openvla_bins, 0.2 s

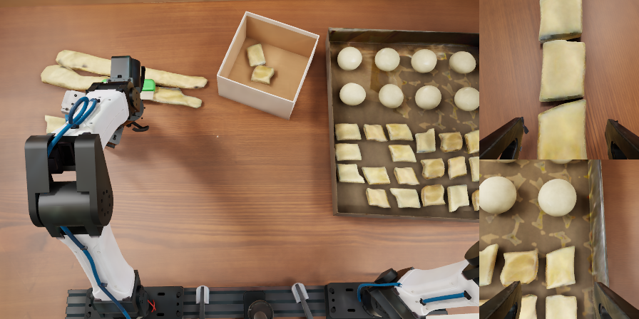R 553 -46 840, 0 -39 92, 100 0 0, 51. L -330 -76 941, -62 14 77, 17 -93 31, 57. Camera 919, -1 -29 -96

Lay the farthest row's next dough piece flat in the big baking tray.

128 128 128 128 128 128 142 128 134 135 126 128 128 155
